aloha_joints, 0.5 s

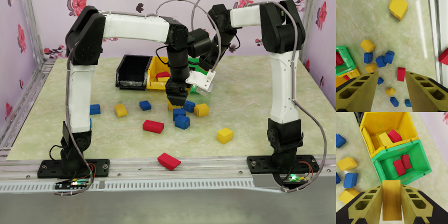R joints 21 105 85 -41 -10 -41, 413 -115 125, 37 33 -87, 86 -47 19, 30. L joints -66 101 86 -64 -6 47, 172 -20 130, 16 -12 -98, -92 35 -19, 52. Camera -835 50 748, 83 -2 -55, -2 -100 0
[-1.151, 1.758, 1.507, -1.123, -0.099, 0.827, 0.55, 0.372, 1.839, 1.477, -0.709, -0.176, -0.709, 0.32]

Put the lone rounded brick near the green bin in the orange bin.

[-1.540, 1.592, 1.242, -1.146, -0.017, 0.748, 0.56, 0.595, 2.280, 2.104, -0.826, -0.062, -0.674, 0.21]
